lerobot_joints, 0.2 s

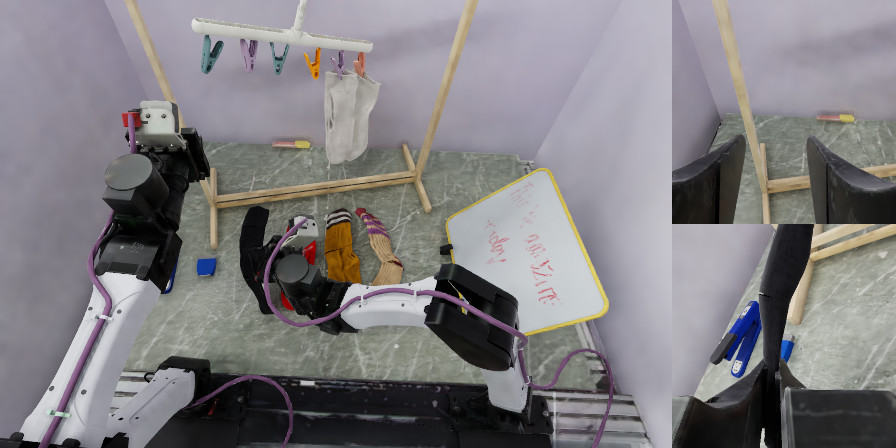R joints 69 119 72 37 32 44, 269 214 149, 79 60 -14, 40 -68 -62, 6. L joints -3 54 55 4 -9 3, 351 317 383, 99 11 9, 11 -99 -3, 47. Camera -126 46 831, 57 0 -82, 4 -100 3
{"right_j1.pos": 69.4, "right_j2.pos": 118.5, "right_j3.pos": 71.7, "right_j4.pos": 37.4, "right_j5.pos": 31.9, "right_j6.pos": 43.7, "right_grip.pos": 7, "left_j1.pos": -3.4, "left_j2.pos": 53.6, "left_j3.pos": 54.8, "left_j4.pos": 4.0, "left_j5.pos": -9.5, "left_j6.pos": 3.0, "left_grip.pos": 53}

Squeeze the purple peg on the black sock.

{"right_j1.pos": 64.8, "right_j2.pos": 122.6, "right_j3.pos": 78.1, "right_j4.pos": 26.1, "right_j5.pos": 24.4, "right_j6.pos": 50.4, "right_grip.pos": 0, "left_j1.pos": -2.2, "left_j2.pos": 52.2, "left_j3.pos": 52.9, "left_j4.pos": 6.3, "left_j5.pos": -3.8, "left_j6.pos": 1.3, "left_grip.pos": 54}
